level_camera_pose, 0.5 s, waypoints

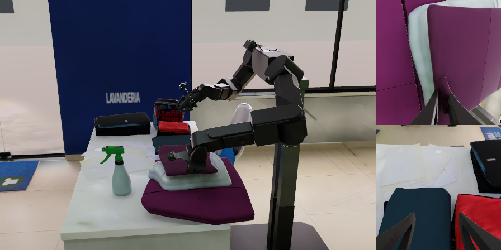R -48 650 2022, -81 57 -14, -17 0 98, 59. L 20 688 1394, -13 86 50, -10 -51 85, 13. Camera 853, 0 34 94, 100 0 0
R488662755419557486483500598059 L505672599487586550490449585013

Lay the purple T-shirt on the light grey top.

R488662755419557486483500598060 L505673597487587548489450586000
